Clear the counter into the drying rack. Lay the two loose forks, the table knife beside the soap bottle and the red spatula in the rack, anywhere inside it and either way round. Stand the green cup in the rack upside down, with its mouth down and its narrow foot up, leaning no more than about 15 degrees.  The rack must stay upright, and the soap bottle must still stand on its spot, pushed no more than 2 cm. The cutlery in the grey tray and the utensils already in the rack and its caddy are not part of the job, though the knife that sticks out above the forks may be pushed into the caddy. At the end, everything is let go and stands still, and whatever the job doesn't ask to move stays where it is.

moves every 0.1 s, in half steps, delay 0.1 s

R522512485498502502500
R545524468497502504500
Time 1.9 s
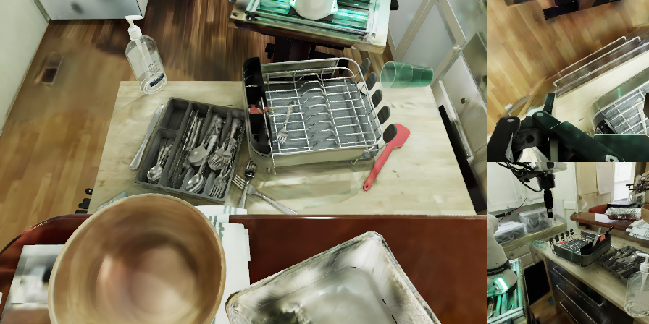C562 R514610461501600508587503450084e579539557

R547524466495504503500
R558532460495504505500
R563536456493506505500
R571540451491506505500
R558532462491506505500
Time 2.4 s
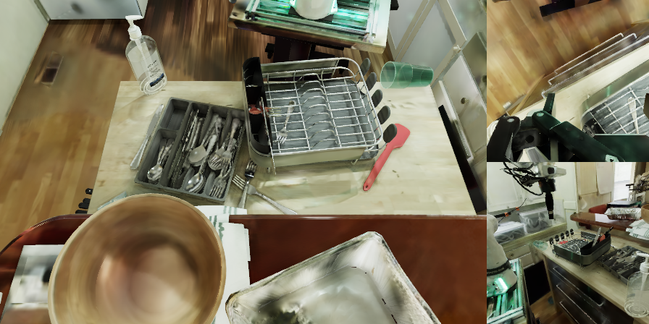C562 R524615453499600507586504449084e579539556

R560532462491506505500
R562534458491508505500
R571538453491508505500
R558532464493506505500
R560534462493506505500
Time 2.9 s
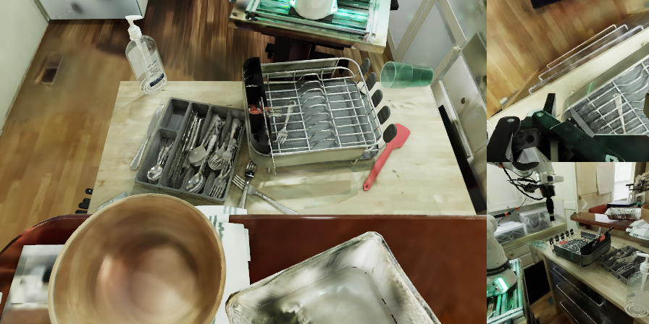C562 R536621446495600503585506447084e580538556

R561536456492506503500
R570540449492508503500
R556534459494506503500
R558536460494506503484
R561538456494506503484
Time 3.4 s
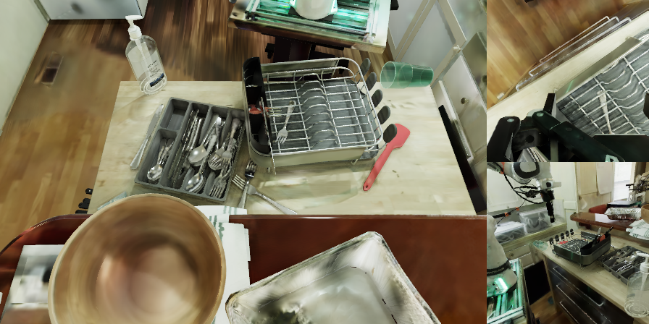C562 R546626438493600500583506445081e580537553

R570542449494508503487
R556534459495506503500
R558536458494506503488
R561538454494506501488
R570540447492508503491
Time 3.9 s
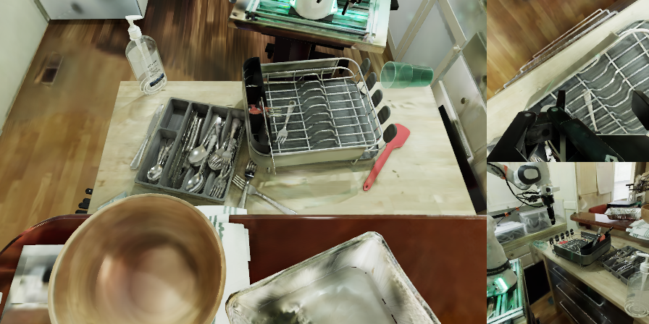C562 R557632431489599497582507443056e579536548

R558534458494506501500
R561534456496506501488
R563534450494506501488
R571536441494508501491
R559528450496506501500
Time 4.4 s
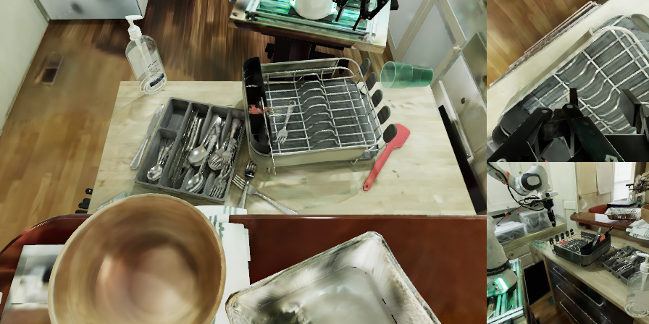C562 R569639424487599493580507440044e579534541

R560530448496506501500
R558530443494506503500
R565534438493506505500
R550528448495504503500
R552530447495504503500
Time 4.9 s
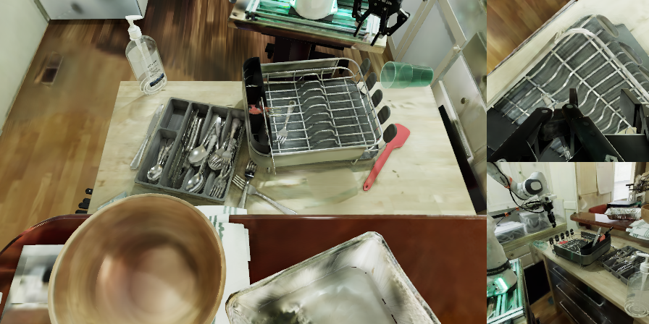C562 R580644417485598491578506438044e579532532

R553532441495506503500
R561536436493506505500
R552530447495506503500
R556534445496506501500
R559534442494506501500
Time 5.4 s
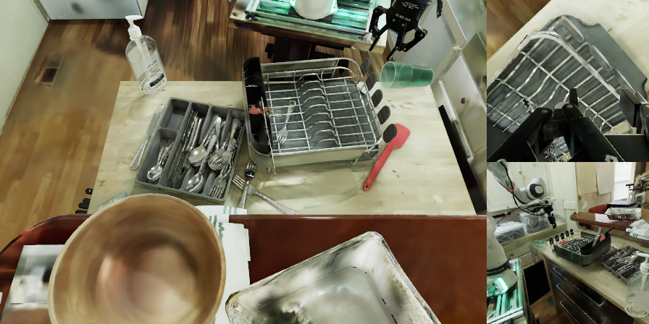C562 R591651409481598488576507436044e577532519

R568538435494506501500
R556532445496506499500
R557538441496506499500
R555544437494506499500
R560550432494506501500
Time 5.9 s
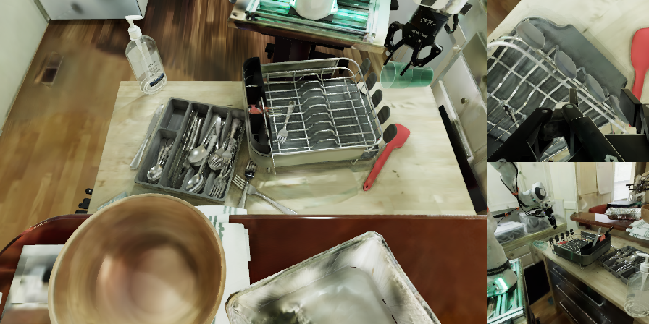C562 R600656402479597485575506434044e573533506

R552542445496506499500
R548550442496506499500
R539554437496506501500
R536560428495506503500
R528550441498506502500
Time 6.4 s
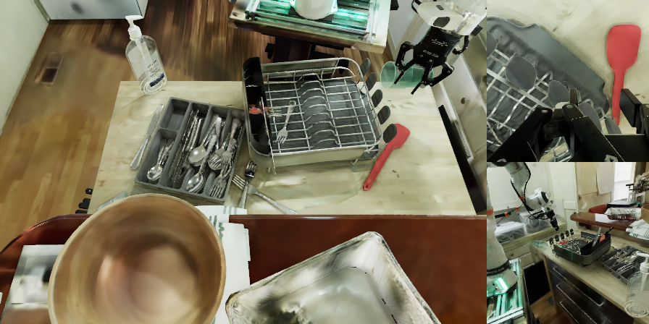C562 R609665391478596481573504432044e569539488

R521556438498506502500
R511560433495506503500
R508568426493506505500
R506556440494506503500
R504562440495504503500
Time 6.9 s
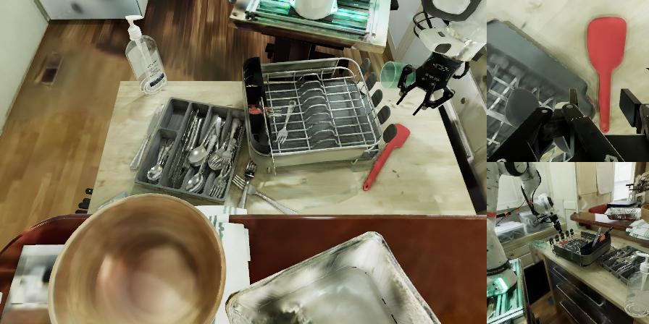C562 R612676381477595479572502430044e568548474

R499564437494504503500
R497564435494504503500
R498558443494504501500
R498554455494502501500
R497548463
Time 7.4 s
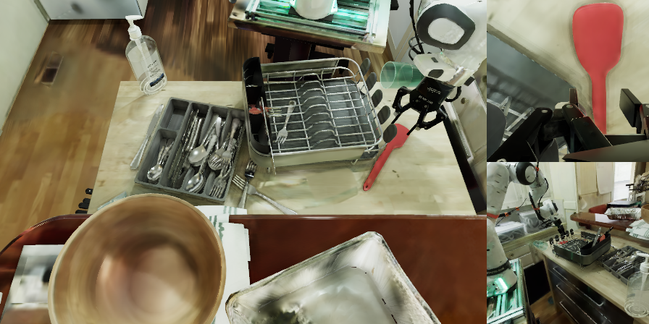C562 R610687373475594478570502429044e568556465

R496540471
R495532475
R497526479
R497520481
R497518481
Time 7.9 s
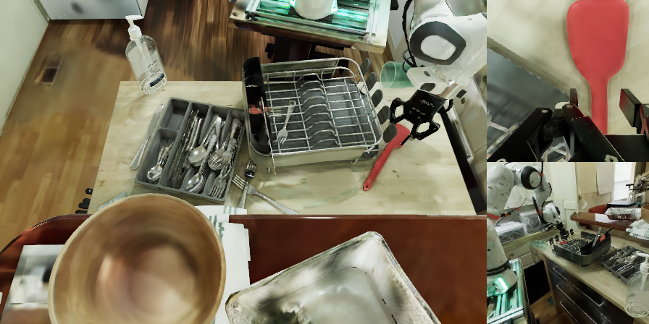C562 R609694371474594477570502429044e569561461

R498518484
R498518484
R498516484
R500510486
R502504486
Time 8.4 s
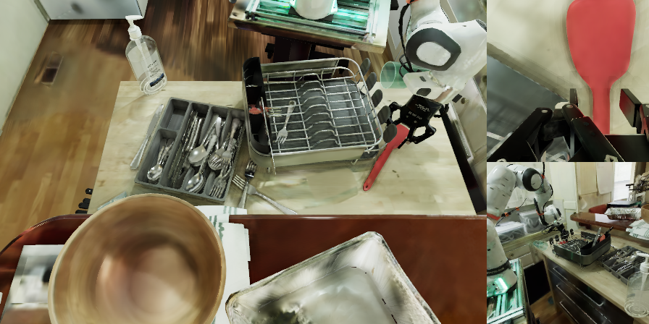C562 R608697370474594477570502429044e569563459

R502500486
R502498488
R502498488
R501500492
R501500494
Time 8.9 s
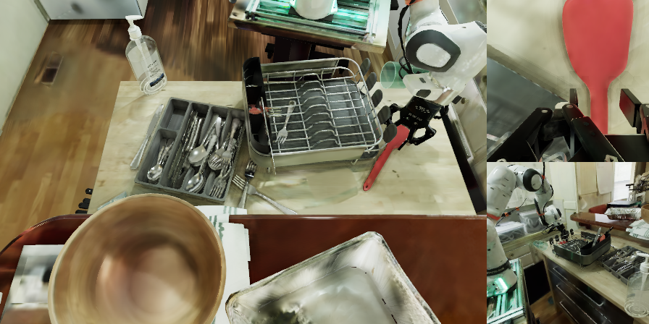C562 R608697369474594476570501429044e569564459

hold
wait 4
R500514500
R498526500
R498530500498500500500
R500528498
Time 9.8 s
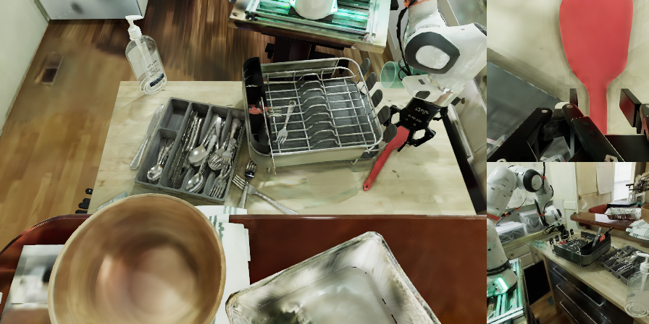C562 R608700369474593475570501429044e570564458

R500522498
R502516498
R502512498
R500516500
R502514498
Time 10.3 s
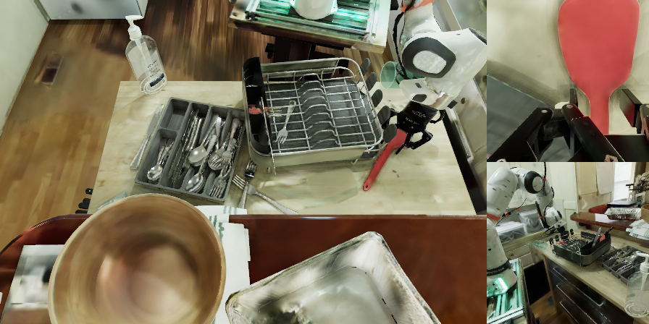C562 R608702368474593474570500429045e570566457

R504510499
R511510493503500496500
R516510490505500497500
R524510487507500495500
R530510484509500493500
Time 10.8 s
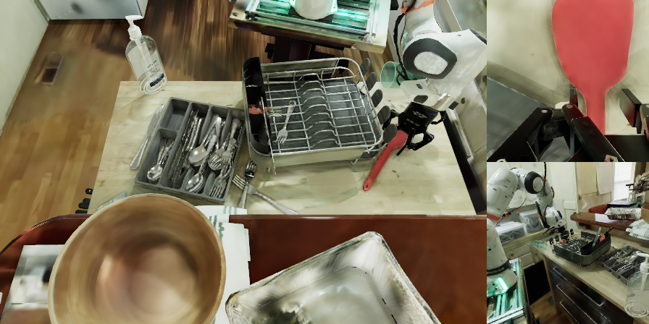C562 R609702366475593474570499429045e571567456

R536512485509500493500
R541512483511498493500
R545512484511498493500
R544512486513498494500
R543512484513500492500
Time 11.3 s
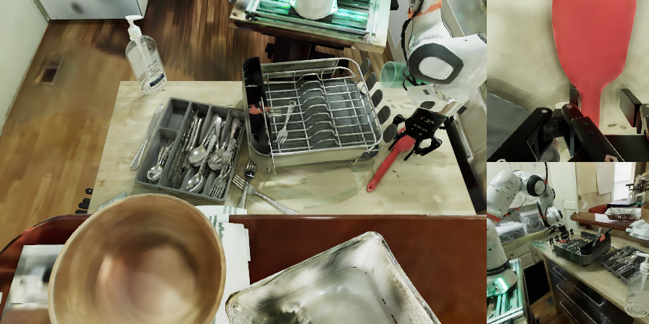C562 R614702362478594475570498429045e571570454

R543512484513500492500
R534496491513500494500
R523478497510498497500
R510476501513498494500
R499476504518498490500
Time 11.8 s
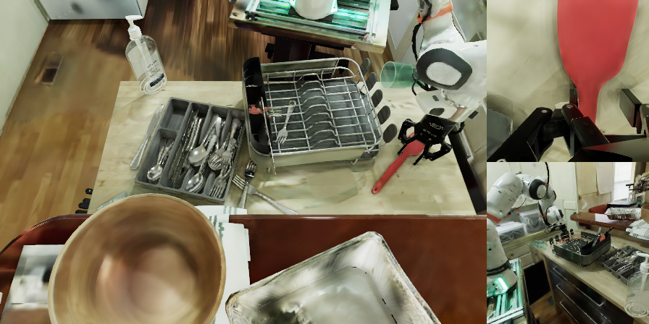C562 R619701359481596478570497429045e572573453

R489480507520498489500
R481484505522498487500
R481486505522498485500
R489490509520498487500
R497494510516498490500
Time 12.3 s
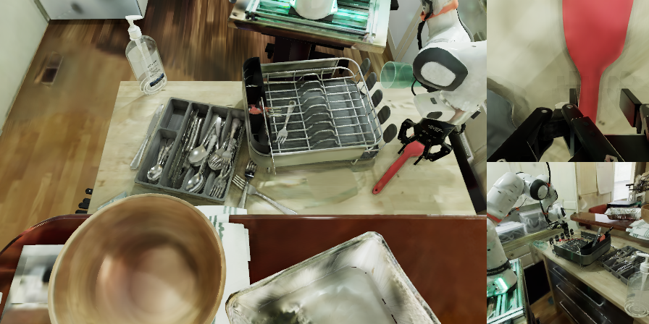C562 R617698357487598485570498428045e568573452

R504496513511496493500
R508498515511496495500
R508496515508498497500
R506496515508498497500
R501494510506498499500
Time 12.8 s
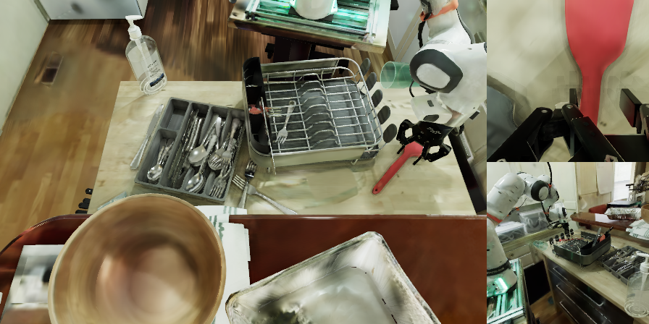C562 R617698358490599488570499429045e566574452

R497496506
R497498504
hold
hold
hold
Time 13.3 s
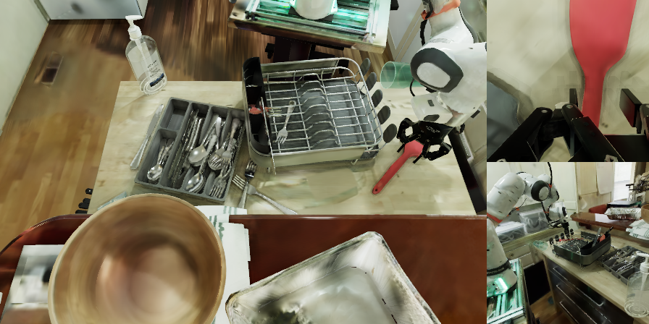C562 R617697359490599490571500429045e566574452

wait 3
R501514504500500500492
R503526508502500500492
R503530508502500500494
R503528505
R502522498
R501518494
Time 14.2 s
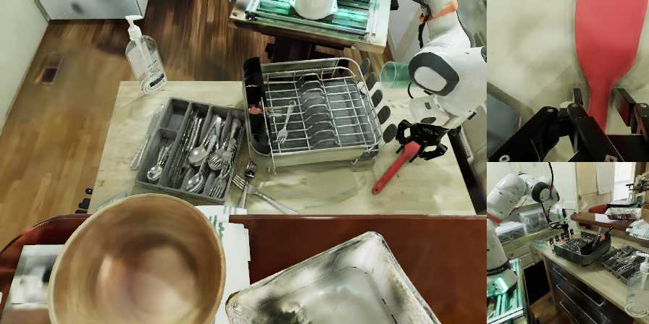C562 R617702361491599493571501430036e565576451

R499514490
R500514488
R500514488494500501464
R500514488494500501464
R499514490496500501466
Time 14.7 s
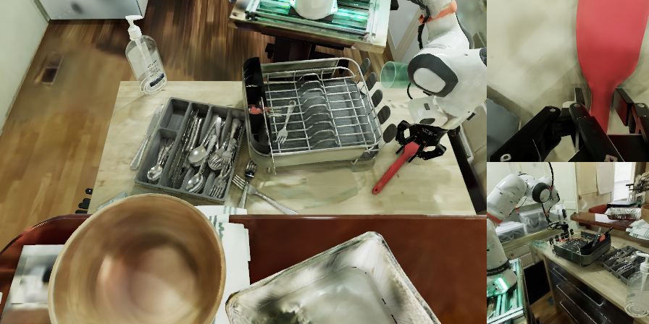C562 R618702361491599492571501430024e565576451

R497516492496500501476
R497516492496500501476
R497516492496500501476
R497516492
R497516492
R497516494
R497516494
R497488494
R499462494
R500420498495492503490
R499380504495486503490
R496346516495476505490
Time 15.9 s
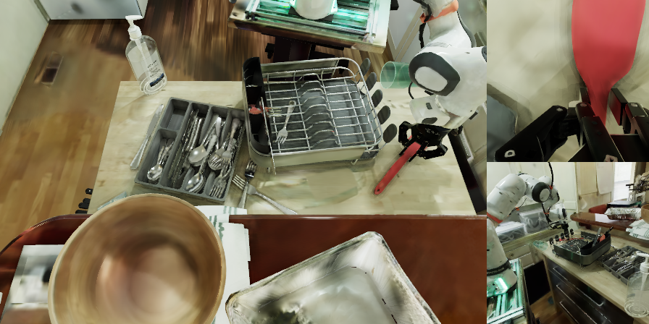C562 R619697359492599491573500431024e565573453

R485328532497468506490
R463328549497464508490
R445336559499460508490
R448386555499472508490
R457434549499482508490
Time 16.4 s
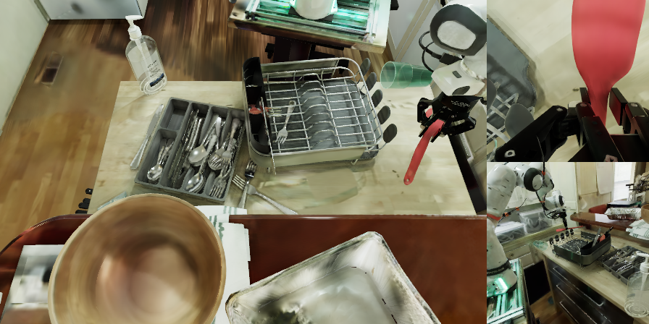C562 R617668361494599487585498448024e563560462

R472474541499492506490
R485494532501496504490
R490496525
R492492517
R490486511
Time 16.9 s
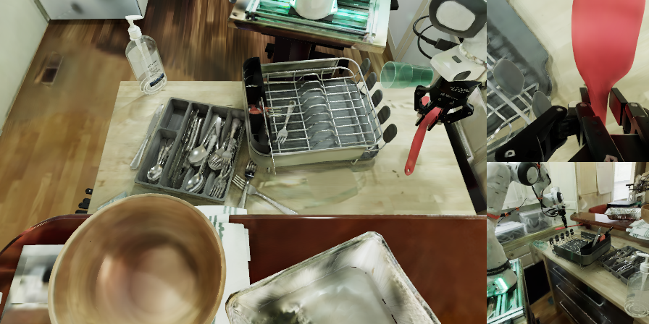C562 R614667365492599488587501451024e562554467

R493486507
R495488503
R500494502
hold
R502504498
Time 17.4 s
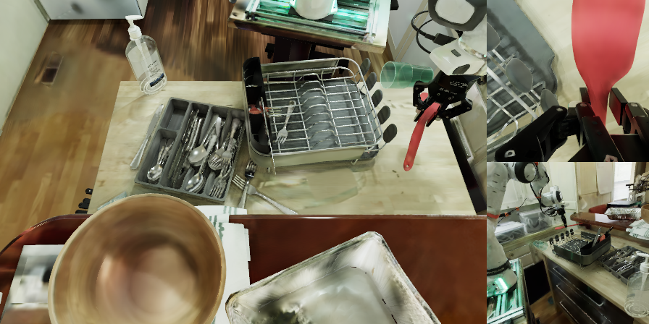C562 R613664366491599487587501451024e562552469

R503504496
R503504496
R503504494
R503504496
R503504496
R503504496
R503504496
R480478513500490500490
R457452532500480500490
R431446547502474500490
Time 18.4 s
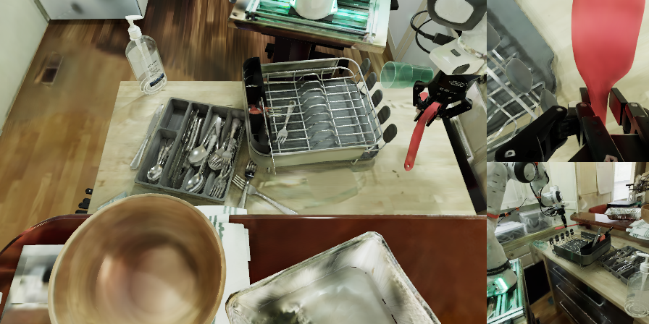C562 R613664367493599487589500454024e561551471

R411446560500474502490
R404456569499474504490
R427472561499482506490
R429484561499482506490
R429490561499480504490
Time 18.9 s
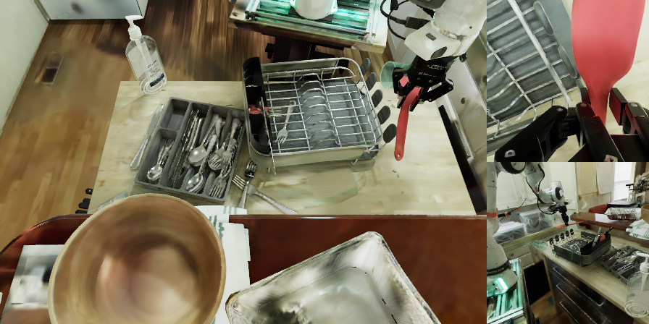C562 R599657374497599487594499467024e557543482

R418492563499478504490
R430490551499484504490
R428492551499484506490
R428494553499482506490
R421498558497478506490
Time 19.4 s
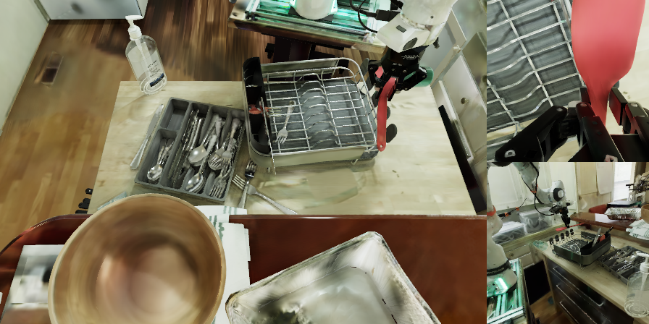C562 R586658382500599489597498478024e558538491

R435496547497484506490
R432502551497484508490
R434508553497482508490
R429512559495478505490
R443508547495484507490
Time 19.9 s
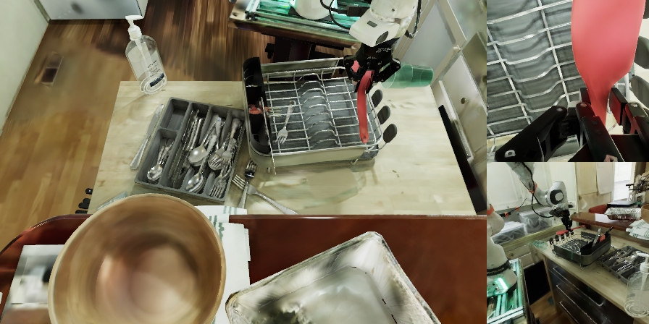C562 R575660389502599488599497488024e560535498

R436514540497482508490
R431520533497480508490
R423530532497478506490
R438524522497482504490
R446532513497484504490
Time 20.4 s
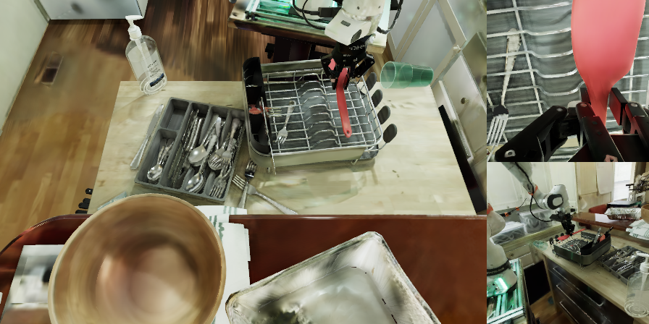C562 R561666397501599488600499500024e561534501

R455538502500484502490
R460544496500484502490
R467544493500484500490
R479544491500488498490
R489540488500492498490
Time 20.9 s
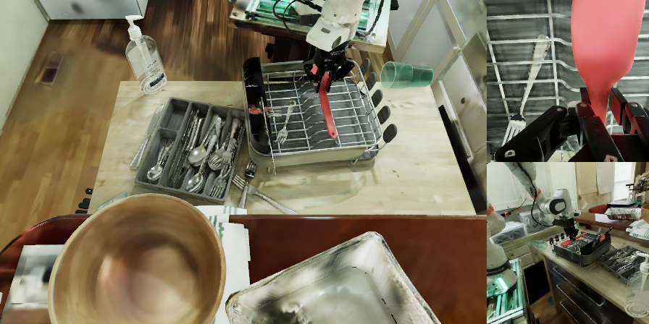C562 R553672398501599488600500507024e556536498

R498534488500494500490
R502528484
R504524482
R506520483
R504518482
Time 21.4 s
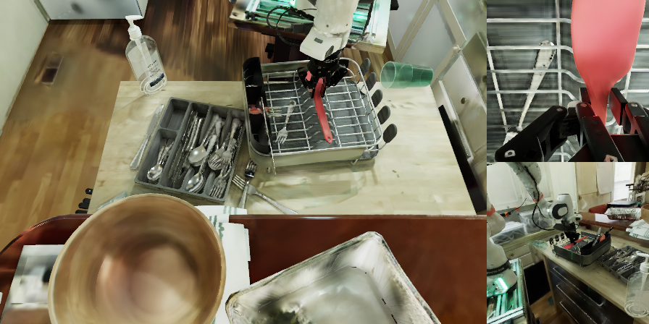C562 R551678399502599488600499509024e551538495

R502518482
R503514480
R503508480498498500514
R505504480498498500512
R505500480498498502512
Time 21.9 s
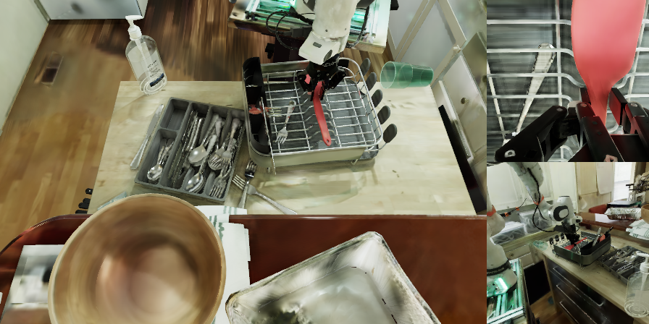C562 R551680399502599488600499509027e549539493

R504500482498498502506
R504502484
R504502486
R503502492
R501502496
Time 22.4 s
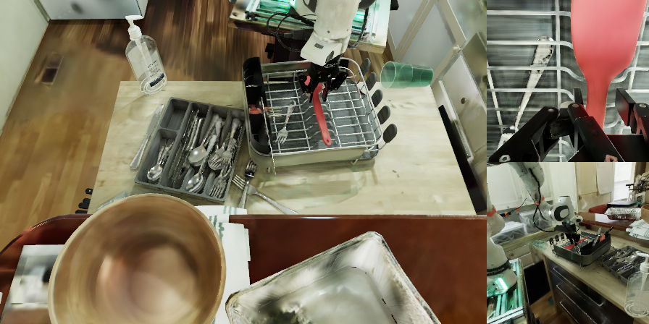C562 R552681397502599487599500510036e548539492

hold
hold
hold
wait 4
R495472503500504500500
R493446505500506500500
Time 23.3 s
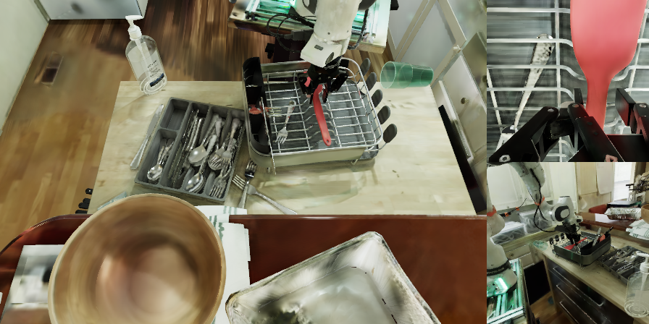C562 R552681396502599487600499510036e549539493

R468420512500520498500
R444402523502532498500
R423404534502542498500
R416414539502546498500
R417428543503548496500
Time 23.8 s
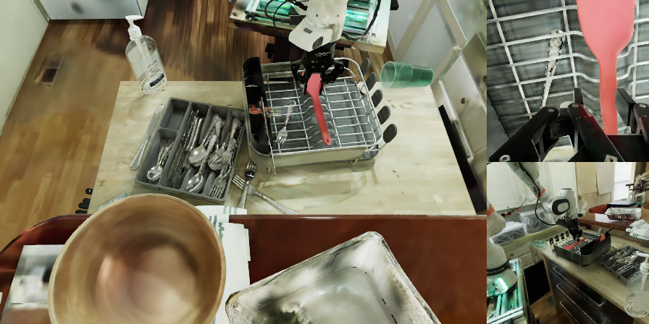C562 R545668396503599485599496491036e555536499

R419440543503548494500
R419450543503550492500
R422456542503554490500
R424460536503554490500
R427460532504554488500
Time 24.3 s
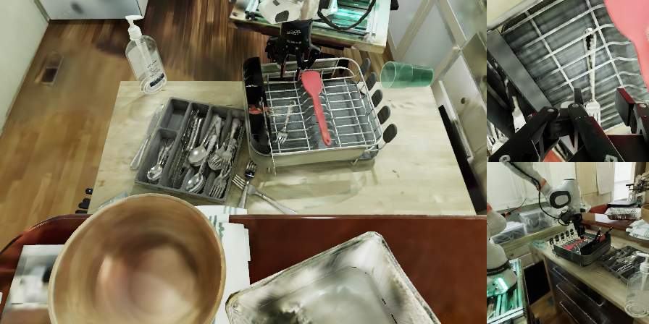C562 R527658401501599484590492456036e561533506

R427464528502554488500
R428468524502554486500
R430474523502554486500
R431480519502554486500
R432486513500554484500
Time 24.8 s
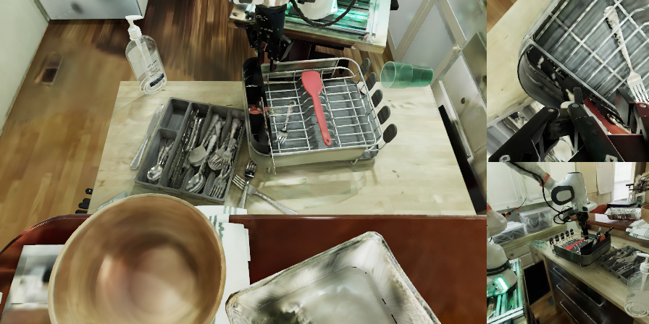C562 R512653404500599483571488431036e561533508

R432494507500554484500
R432504499500554482496
R430512492502554482500
R429520486502552482500
R428524482502552482500
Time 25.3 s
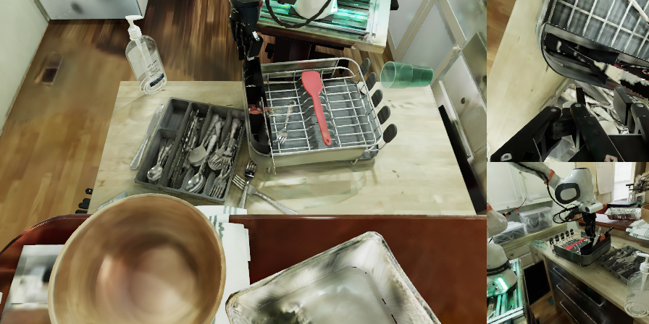C562 R497652405500598481538482409032e554534506

R426528480503552480500
R426528478503552480500
R427530476502552482500
R427532474502552482500
R429532472502552482500
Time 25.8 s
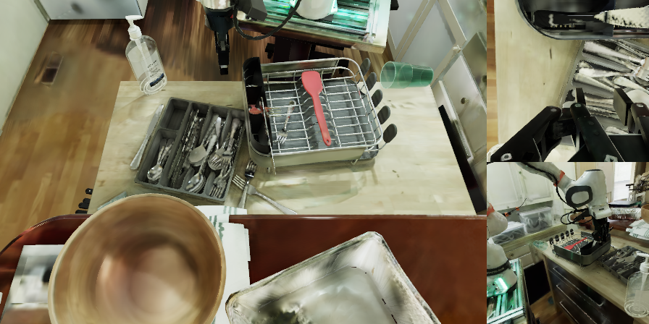C562 R482656402501598480504480402032e541538502

R430534468502552482500
R430534466503552480500
R430534466503552480500
R430534466502552482500
R428534466502552482500
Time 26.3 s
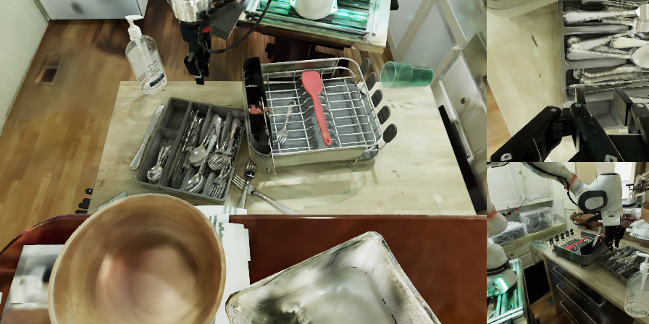C562 R467661398502598479468481407032e530544497

R428534466502552482500
R428534466504552482500
R426534465504552482500
R426534465502552482500
R426536464502552482500
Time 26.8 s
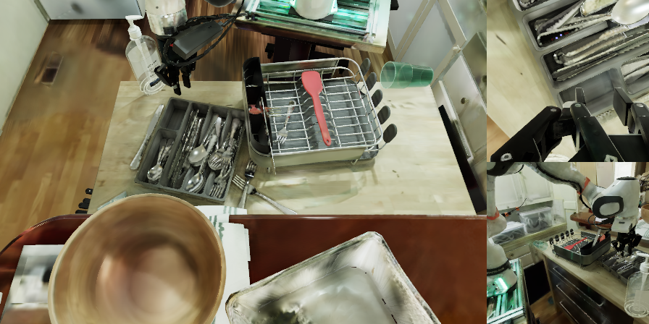C562 R454666394502598479440484422032e522552491

R428538464503552480500
R433540462501552480500
R435540459501552480500
R440544455499552480500
R442544454499554480500
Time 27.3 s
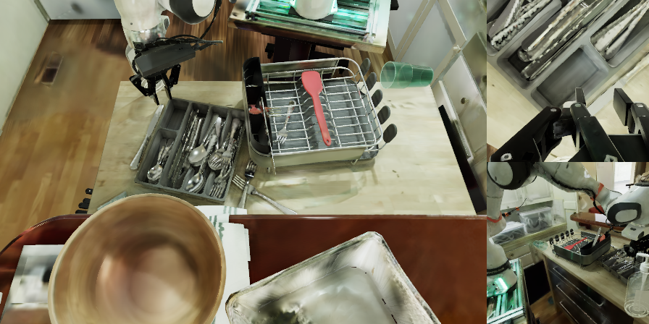C562 R439673389502598479414491449032e514565483

R446548454499554480500
R448552454499554480500
R450556453499552480500
R450560453497552479500
R458564456497546481500
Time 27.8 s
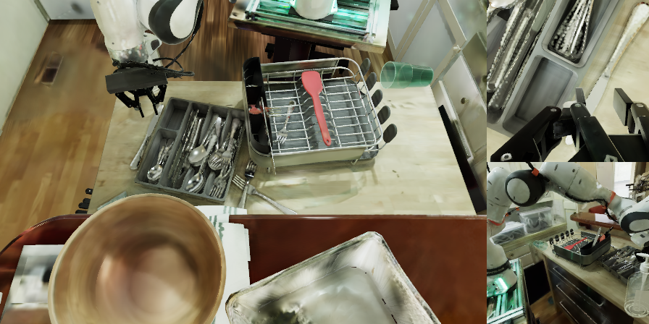C562 R428682383502598479402498481032e509580476

R465562459496540483500
R475556464496532485500
R486538472496522487500
R495530479497514490500
R500524484497508490500
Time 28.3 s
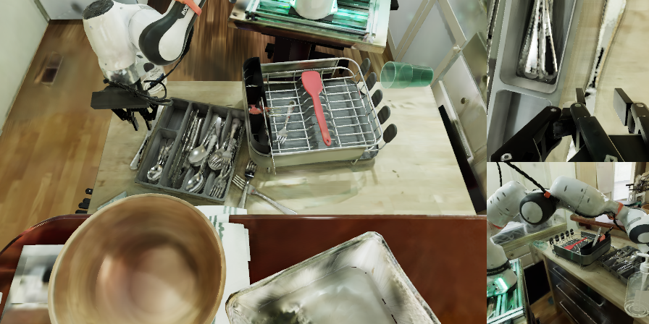C562 R423692379502598478400503500032e506594472

R504522488497504492500
R505522491497504492500
R507522493497504492500
R509520493497504492500
R509520493495502491500
